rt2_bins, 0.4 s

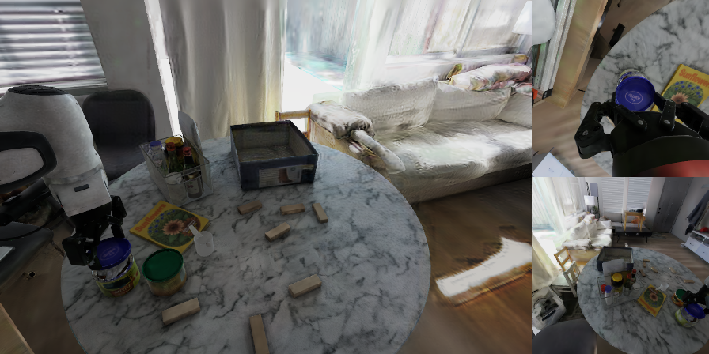R 333 -26 107, -5 -1 -100, 86 50 -5, 82. Camera 219 -513 566, 67 47 -57, 57 -82 1

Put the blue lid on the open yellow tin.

0 128 128 128 128 128 127 135
